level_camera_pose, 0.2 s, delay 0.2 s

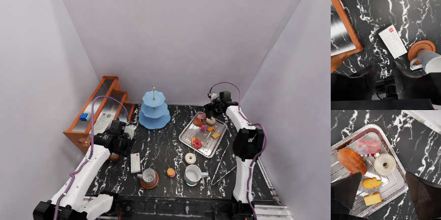R 364 735 647, -14 77 63, 92 -14 38, 91. L -201 693 318, 14 91 39, 94 0 -34, 33. Camera 847, 1 74 68, 100 -2 0
R591684412486577563592486538091 L450673330514591539594500466033

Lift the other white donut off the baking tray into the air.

R594690414484577562591487539091 L450673330514591539594500466034
